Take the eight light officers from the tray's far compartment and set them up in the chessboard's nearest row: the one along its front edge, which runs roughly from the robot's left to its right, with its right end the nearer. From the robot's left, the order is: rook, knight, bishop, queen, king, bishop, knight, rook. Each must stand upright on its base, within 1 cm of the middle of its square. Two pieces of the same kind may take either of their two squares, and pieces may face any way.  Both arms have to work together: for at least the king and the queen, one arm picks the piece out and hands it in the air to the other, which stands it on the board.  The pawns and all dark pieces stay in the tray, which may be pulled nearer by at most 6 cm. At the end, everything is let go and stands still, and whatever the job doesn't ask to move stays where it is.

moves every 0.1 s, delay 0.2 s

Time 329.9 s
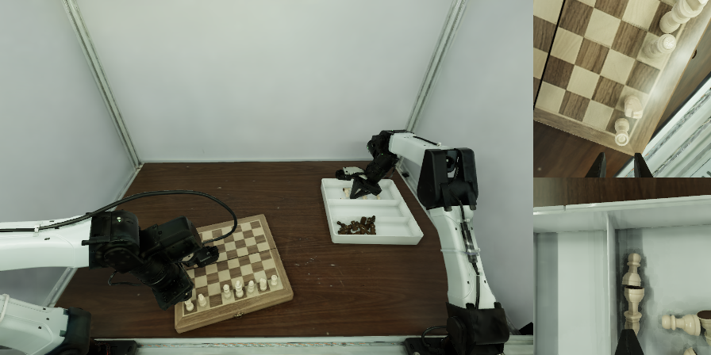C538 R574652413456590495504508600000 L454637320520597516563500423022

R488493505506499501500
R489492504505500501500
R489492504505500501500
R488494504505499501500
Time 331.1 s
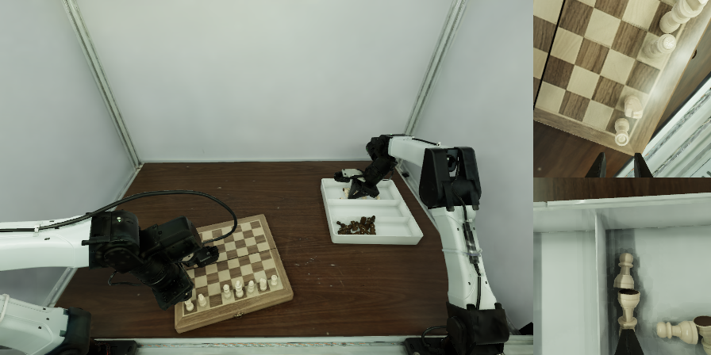C538 R573654414455590499505503600000 L454637320520597516563500423022

R489496496
R489496496
R490496497
R494496498
R498496499
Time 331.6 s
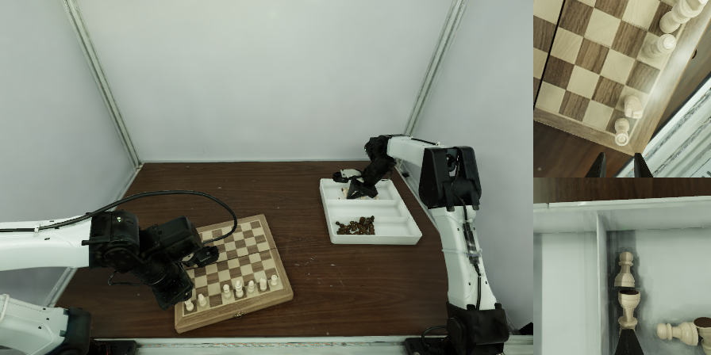C538 R571653414455590500503502600000 L454637320520597516563500423022

R501496499
R501496500
R501496500
R501497500
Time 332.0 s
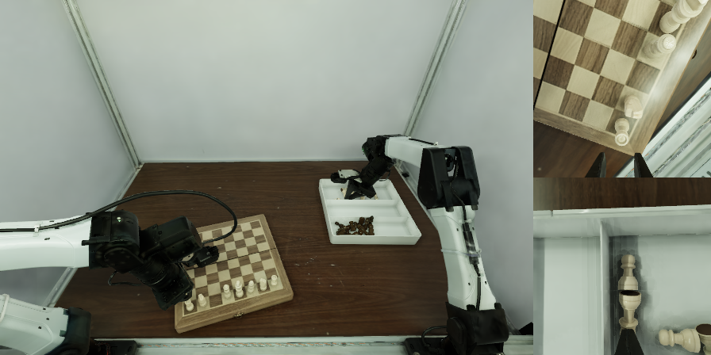C538 R570653413455590499503502600000 L454637320520597516563500423022

R501497500
R501497500
R501497500
R501497500
R501497501
R501497501
R501497501
R501498502
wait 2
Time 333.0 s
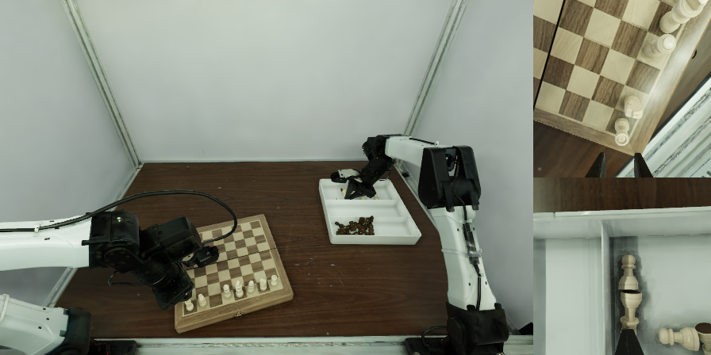C538 R570653413455589500503502600000 L454637320520597516563500423022

hold
R501501501
R501503501
R501506501
R501509500
R501509500
R500510500
R500510501
R501510501
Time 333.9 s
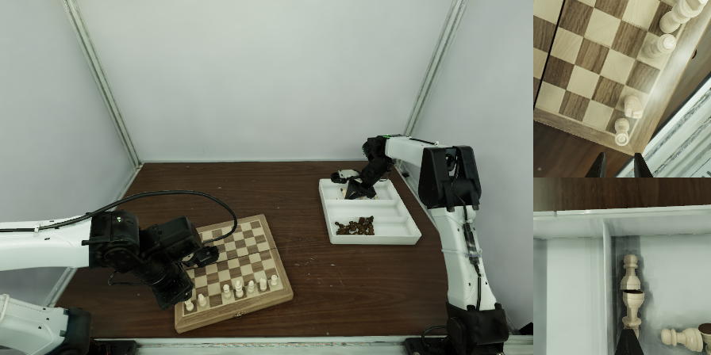C538 R570653413455590499503502600000 L454637320520597516563500423022

R500509501
R500509501
R501509501
R500509501
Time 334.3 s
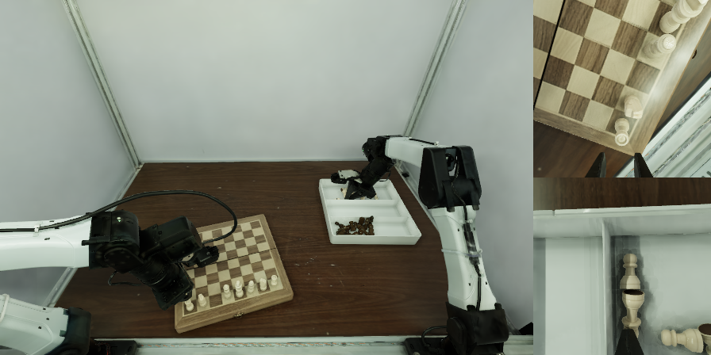C538 R570654413455589500503502600000 L454637320520597516563500423022

R500509501
R500509501
R501508501
R500509502
R500509502
R500510504
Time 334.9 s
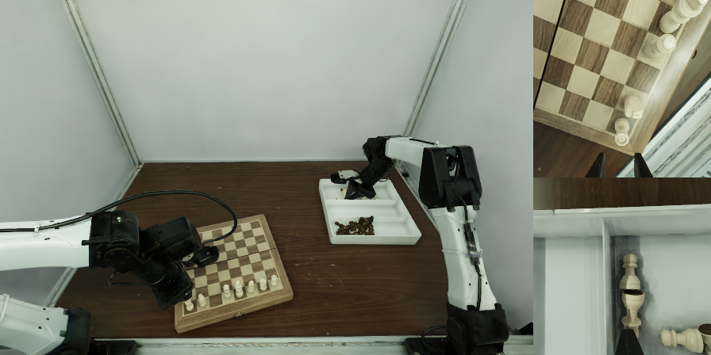C538 R570654413455589500503501600000 L454637320520597516563500423022

R501510505
R501510508
R501510510
R501511512
R501512511
R502512508497501500500
R502512505496501500500
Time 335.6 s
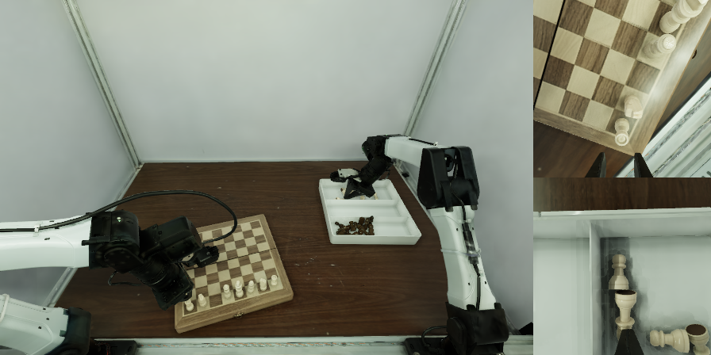C538 R570653416455589502503499600000 L454637320520597516563500423022

R502511501495501500500
R501510499495500500500
R501509498496500500500
R502509498496500500500
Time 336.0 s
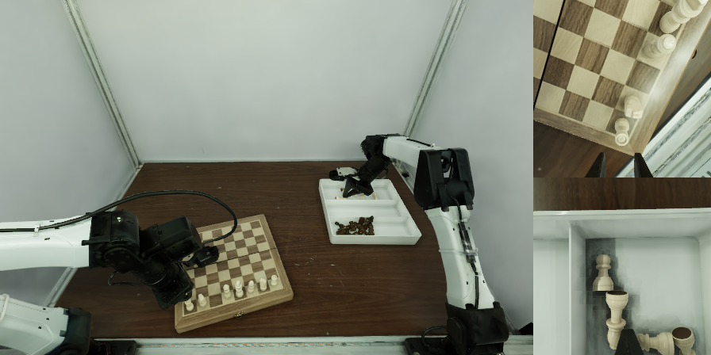C538 R570654418455589503503498600000 L454637320520597516563500423022

R502509498496500500500
R502509498496500500500
R501509497496500500500
R500506497
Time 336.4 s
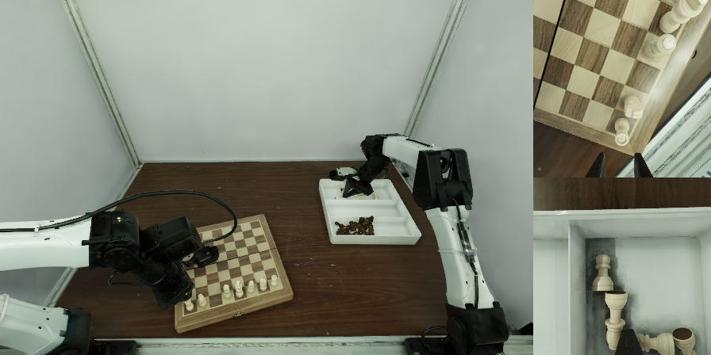C538 R570654418455589502503499600000 L454637320520597516563500423022

R500502498
hold
hold
hold
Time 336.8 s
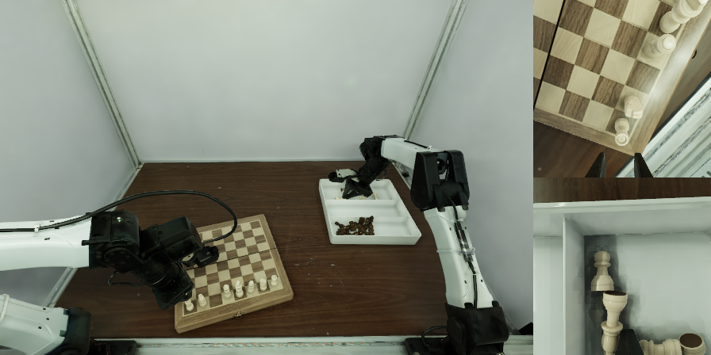C538 R570656418455589500503502600000 L454637320520597516563500423022

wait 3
R500500502
R500499502
R500497503
R500491502
R500485501
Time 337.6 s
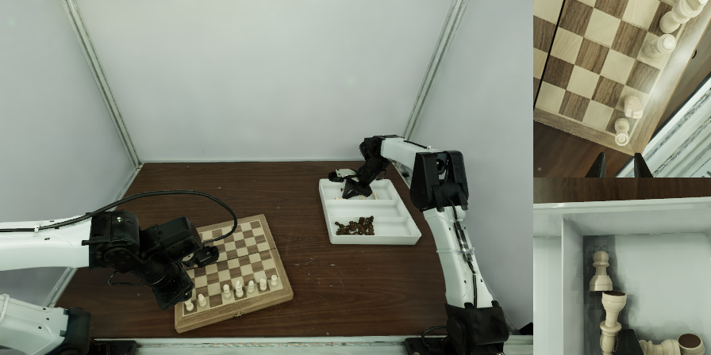C538 R569656418455589500503502600000 L454637320520597516563500423022

R500480500500501497500
R501477499500501495500
R501479497499503488524
R504480495499506481524
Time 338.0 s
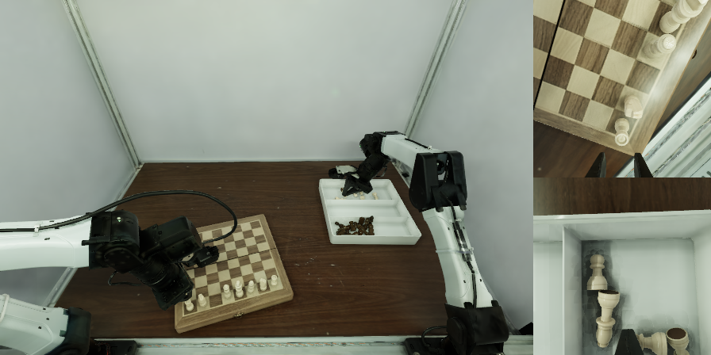C538 R569653420455589501503501600000 L454637320520597516563500423022

R503485493498507477519
R503487491498508474500
R506486494499508478500
R510490496499508482500
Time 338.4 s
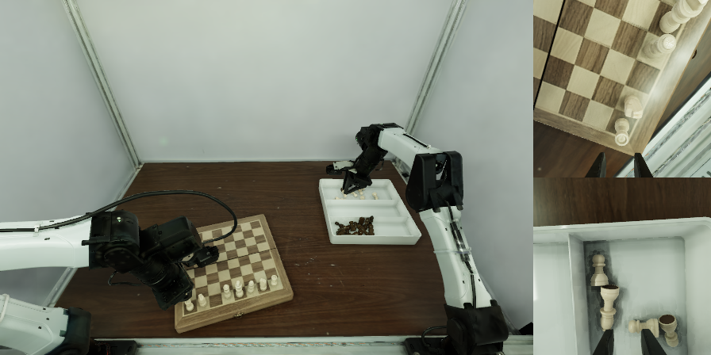C538 R569648419467595501506501600023 L454637320520597516563500423022

R512497496498506488500
R511502497498505491500
R509504497498504494500
R508502499499503495500
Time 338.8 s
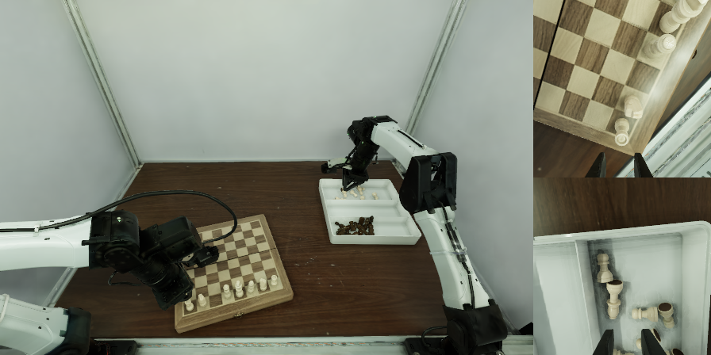C538 R568644418480598502509500600023 L454637320520597516563500423022

R506500500500502496500
R505500500501502497500
R503499501
hold
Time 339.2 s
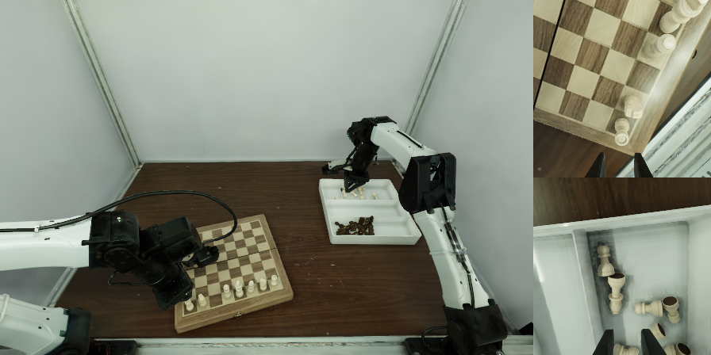C538 R570645418484599501511501599023 L454637320520597516563500423022

R500496502
R499496502
R499496501
R499495501
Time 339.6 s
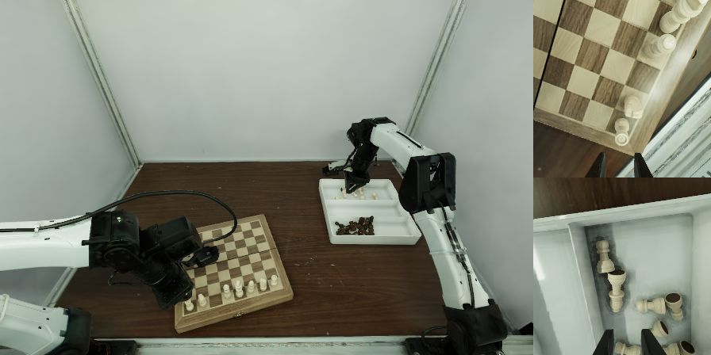C538 R571646417486599500513501599023 L454637320520597516563500423022

R499492501
R499490502
R499490502
R499492501
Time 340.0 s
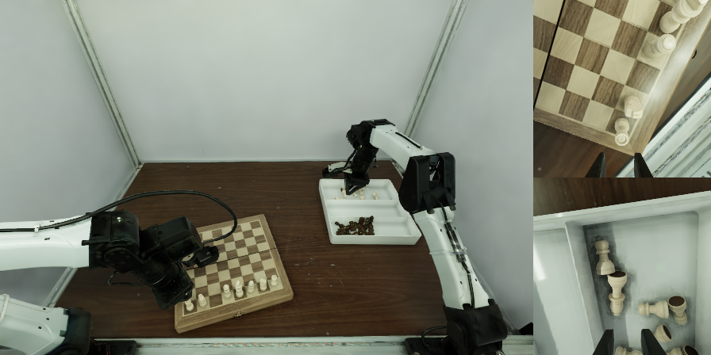C538 R571647417486599500513502599023 L454637320520597516563500423022

R499496500
hold
hold
hold
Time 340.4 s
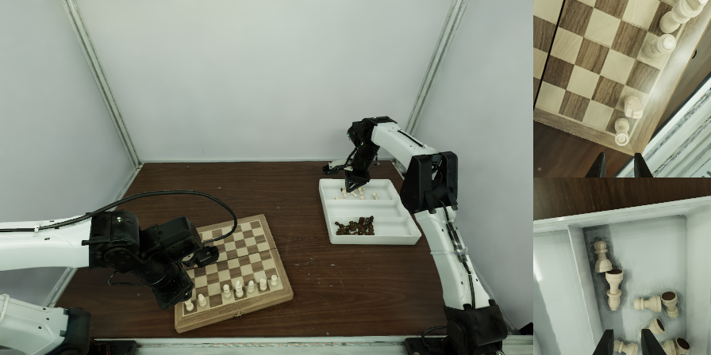C538 R571645418485599502513500599023 L454637320520597516563500423022

R495501499
R491501499499501501500
R491501499
R488500499
R487501499499502501500
R487501499499503501500
R487504498498503502500
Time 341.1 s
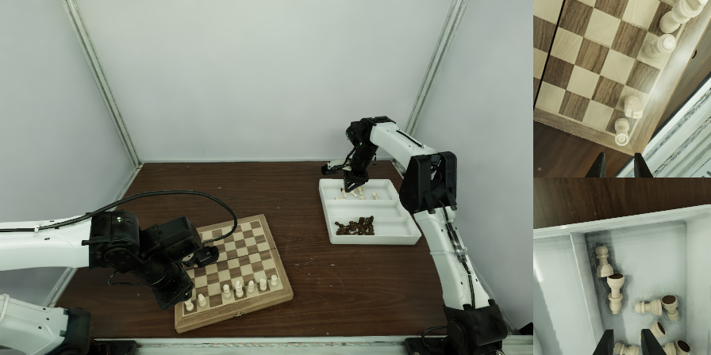C538 R569644418485599503513499599023 L454637320520597516563500423022

R488504498498502501500
R490504499
R490504499499502502500
R493506498
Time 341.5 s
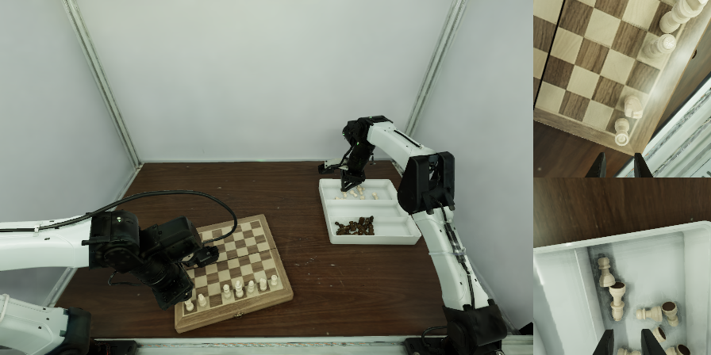C538 R566644418485599503515499599023 L454637320520597516563500423022

R495507498
R495506498
R495503500
R495503500
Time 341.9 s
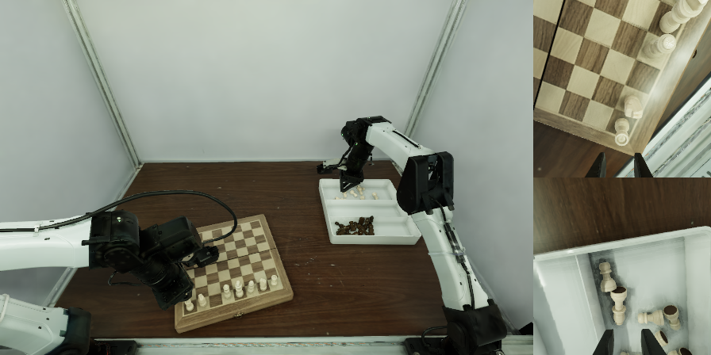C538 R566644417485599503517500599023 L454637320520597516563500423022

R496503499
R497503499
R498503500
R499503499
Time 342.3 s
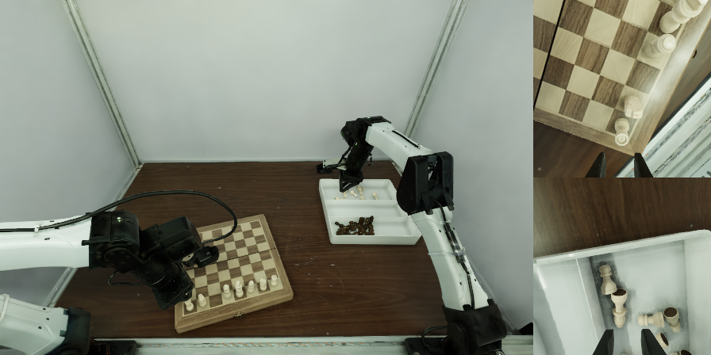C538 R565644418484599503517500599023 L454637320520597516563500423022

R500503499
R500503499
R501503499
R501503499
R501503500
hold
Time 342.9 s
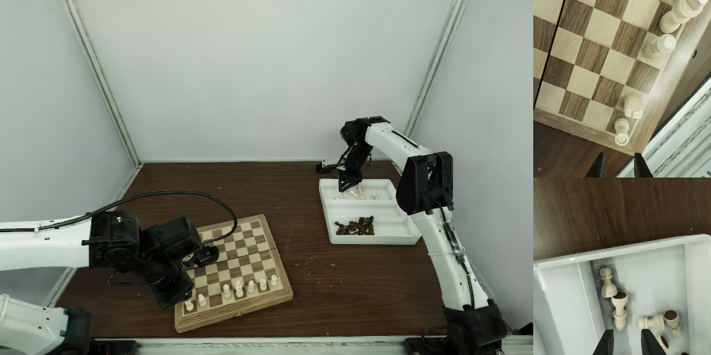C538 R564644417483599503517500599023 L454637320520597516563500423022

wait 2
R500503500499500499500
R500504500
R499507500498500499500
R498511499
R498514499497500499500
R498516498497500498500
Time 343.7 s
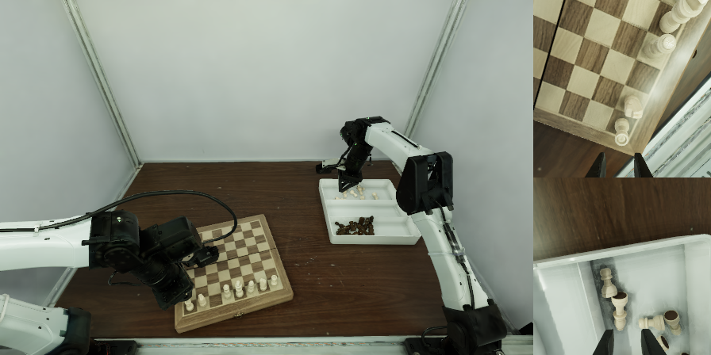C538 R564644418483598503517500599023 L454637320520597516563500423022

R498519498497500499500
R499520499
R500518499
R500516499
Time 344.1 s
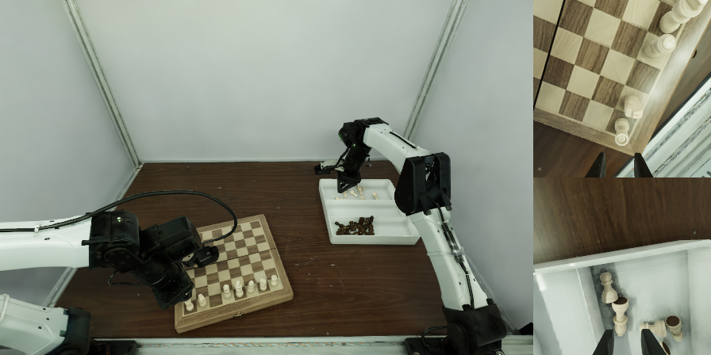C538 R563646417483599502517500599023 L454637320520597516563500423022

R500514500
R499514498
R499512498
R499512497
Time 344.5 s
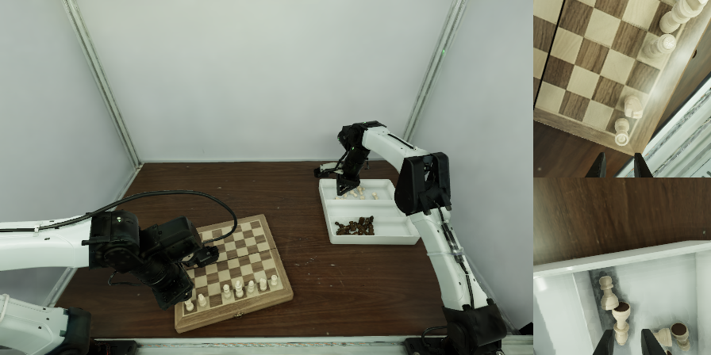C538 R563648417483599502517501599023 L454637320520597516563500423022

R499510496
R499505498
R499502499
R499495502
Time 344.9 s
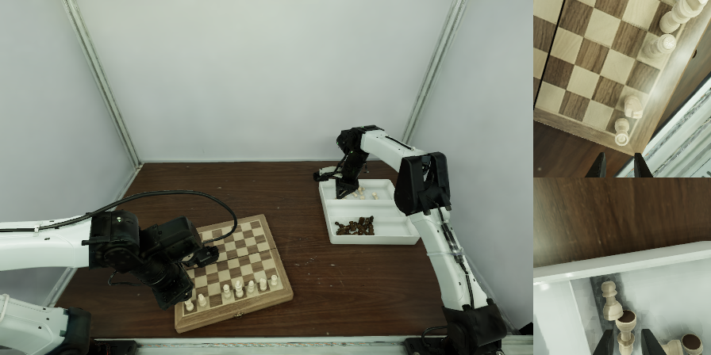C538 R563653416484599499517504599023 L454637320520597516563500423022

R499494501
R499493500
R499492500
R499492500
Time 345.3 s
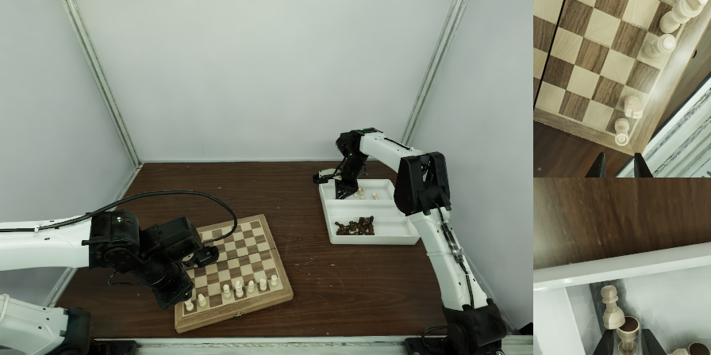C538 R563654416484599499517504599023 L454637320520597516563500423022

R500492501
R500492501
R500494501
R501498500
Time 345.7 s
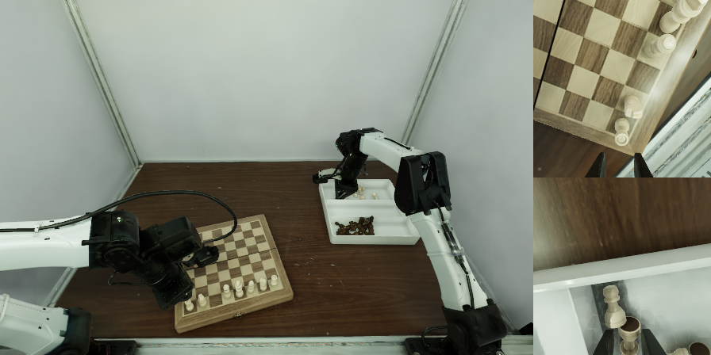C538 R563653416484599500517503599023 L454637320520597516563500423022

hold
hold
hold
hold
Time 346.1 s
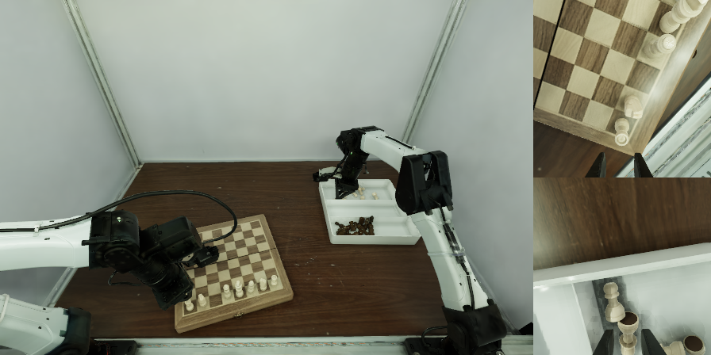C538 R563652416484599500517502599023 L454637320520597516563500423022

hold
R500502501
R500503501
R500505501
R500508501
R499511500
R499512500
R499510501
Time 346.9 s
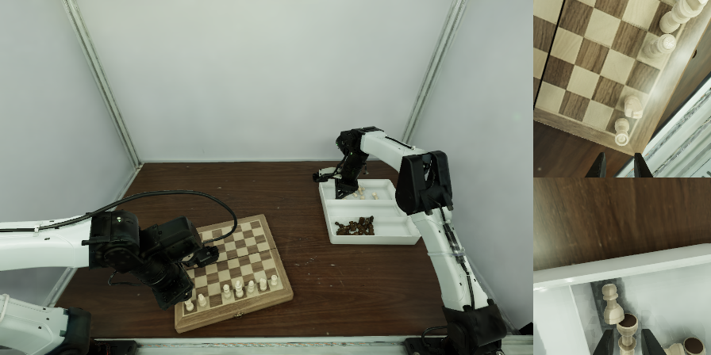C538 R563653416484599501517502599023 L454637320520597516563500423022

R498509501
R499507501
R499506500
R499505499
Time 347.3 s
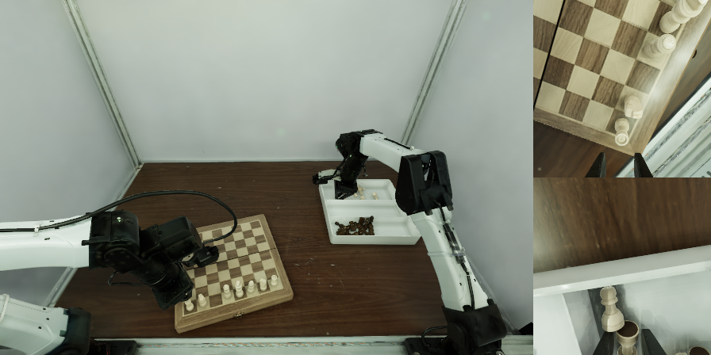C538 R563655416484599501517502599023 L454637320520597516563500423022

R499505499
R499504499
R499504499
R500504499
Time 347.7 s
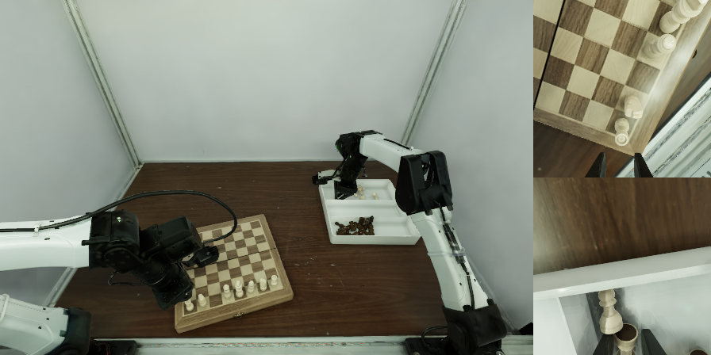C538 R562655416483599501517502599023 L454637320520597516563500423022

R500503499
R500503499
R500503499
R500503499
R500503499
R500503499
R500503499
R500503499
R500503499
R500503499
R500503499
R500503499
R500503499
R500503500
R500503500
R500502500
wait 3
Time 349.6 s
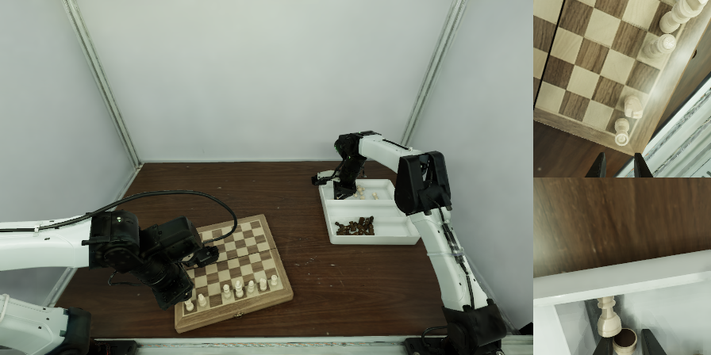C538 R562656417484599501517502599023 L454637320520597516563500423022

R501500500500500500486
R501500500500500500486
R500499500501500500490
R500499500500500500494
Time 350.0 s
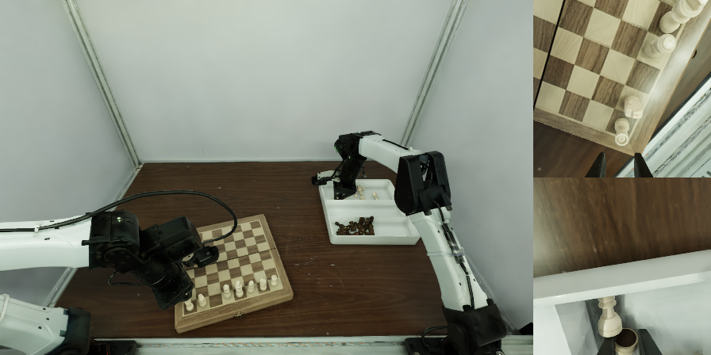C538 R562656417484599501517502599017 L454637320520597516563500423022

R501499500500500500494
R501500499500500499494
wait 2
R501498500
R501497499
R501492499
R501487500
R502478502
R503471504
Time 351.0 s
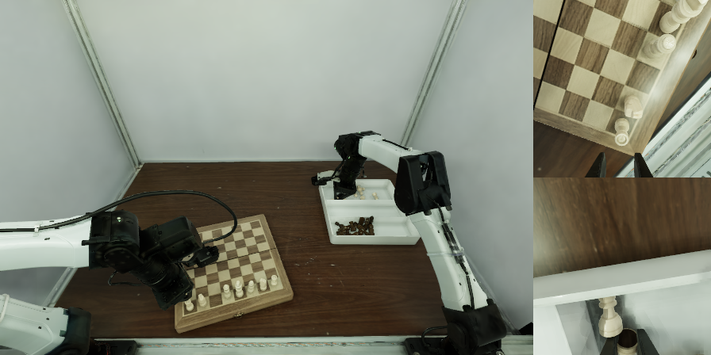C538 R562656416484599500517502599016 L454637320520597516563500423022

R505466505503500501490
R509469502
R510477499501500500490
R508480499
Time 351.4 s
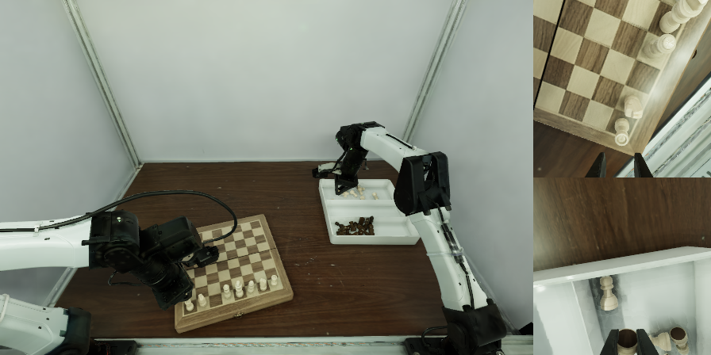C538 R562648417484599503517500599016 L454637320520597516563500423022

R508490499
R508490500
R507490502
R506490504503499501490
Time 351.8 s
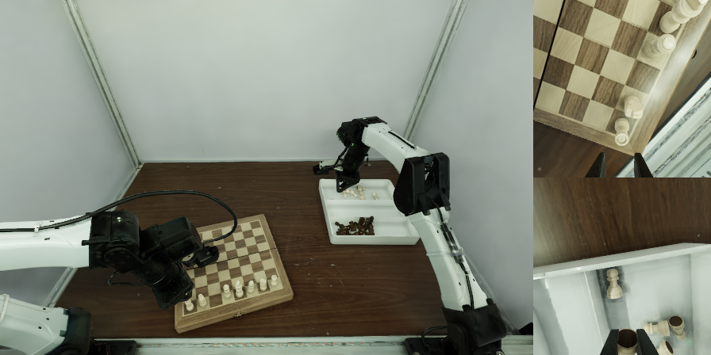C538 R562644416484599501517501599016 L454637320520597516563500423022

R506490505504499501490
R505490505504499501490
R505490504504499501490
R502490504504500501490
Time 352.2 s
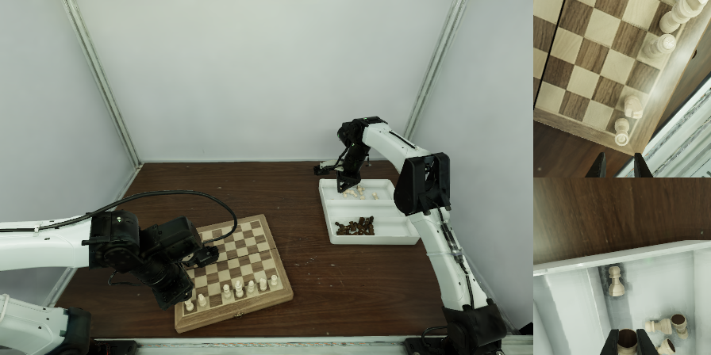C538 R563644416484599501517502599016 L454637320520597516563500423022

R499490503503500501490
R498489503503500501490
R498492502
R498494502
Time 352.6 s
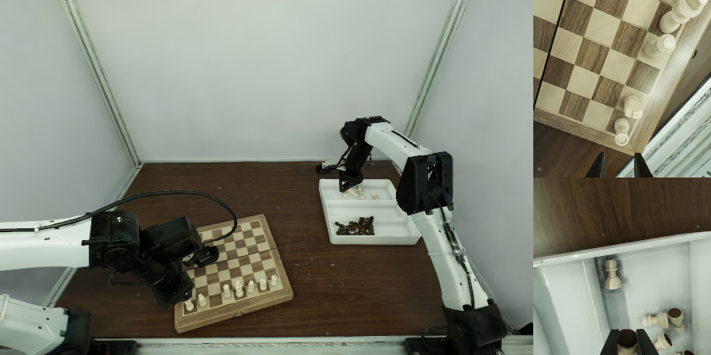C538 R565644416484599502516501599016 L454637320520597516563500423022

R498495502
R498497502
R498498501
hold
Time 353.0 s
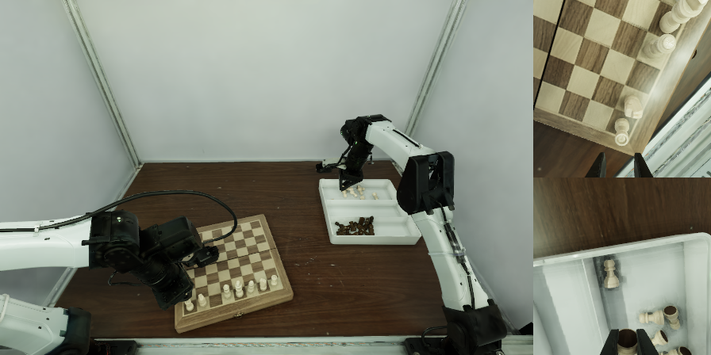C538 R564642417484599504516499599016 L454637320520597516563500423022

hold
R500503498
R500504497
R501504497
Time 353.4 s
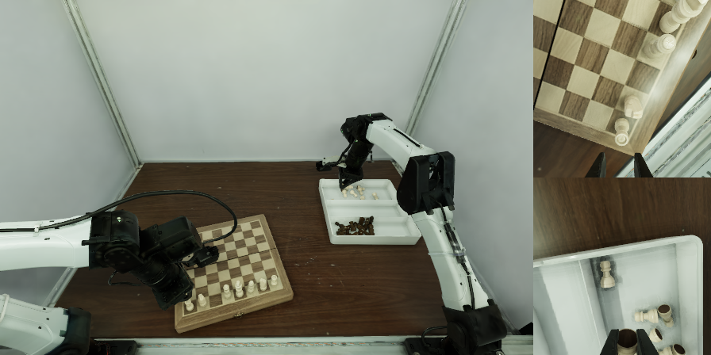C538 R564641418483598505516498599016 L454637320520597516563500423022

R501504497
R501504497
R500504497
R500504497
R500503498
R500503498
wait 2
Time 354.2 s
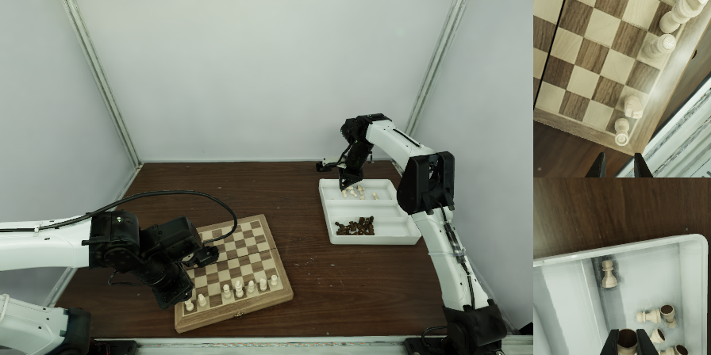C538 R564642417484599504516499599016 L454637320520597516563500423022

hold
hold
hold
R498498497499502500490 L504499501501499500512
R496498494498505500490 L509498502502499500512
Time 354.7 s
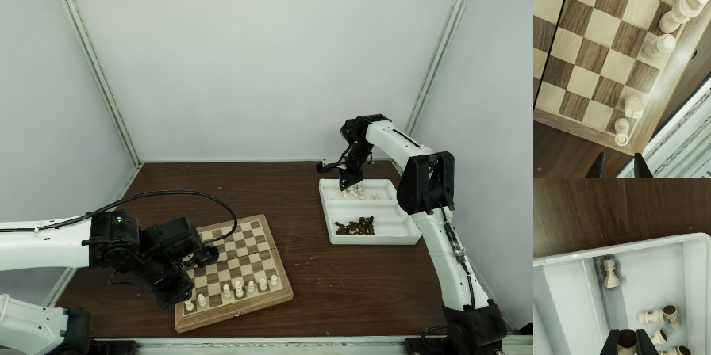C538 R564642417484599503516499599016 L454637320520597516563500423022

R491496484495511500490 L520495505506498500508
R487492477492517500490 L531490509510496499500
R481486472491522500490 L540485513514495498500
R476482470491524499490 L544483516516493496500
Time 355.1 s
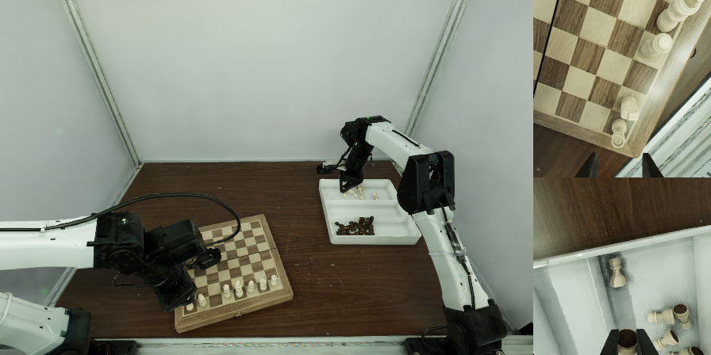C538 R565644414485599499522504597016 L456637319518597516563502422033

R477484466489526499490 L545483518517492496500
R479487464488528499490 L544483519518491496500
R481489463487529499490 L544483519518491496500
R481489464487529499490 L544482519518491496500
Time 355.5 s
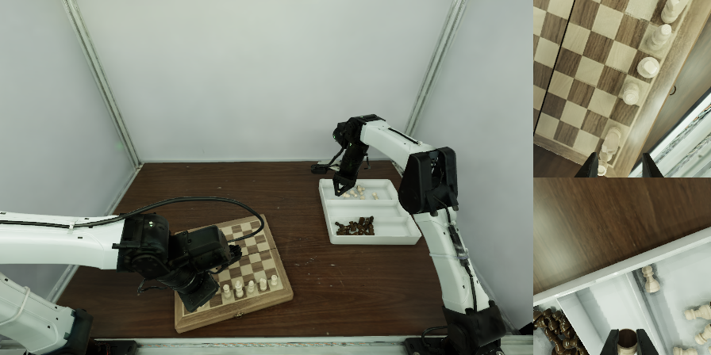C538 R558640406485599494542511590016 L468634321517594528564511424033

R480488465487529499490 L543482519518492496500
R479488465487529499490 L543481519518492496500
R479489463486529499490 L542482519519492497500
R480489463486529498490 L542481518519492497500
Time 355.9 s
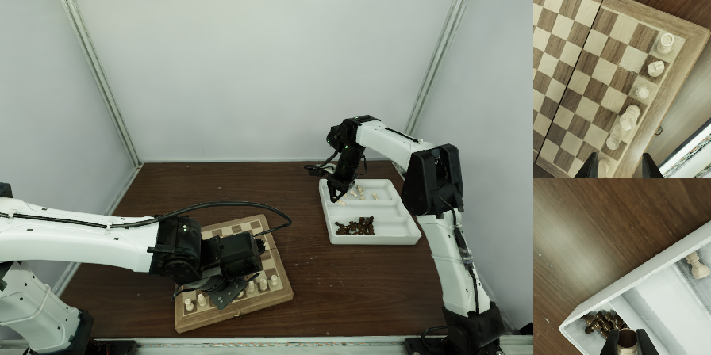C538 R553638396484598486564521574016 L481631324517589542567521429033

R480488463486529498490 L540481518519492498500
R479488463486529498490 L537482517519492498500
R479488463486529499490 L535481517519492499500
R479489463486528499490 L534482517519492499500
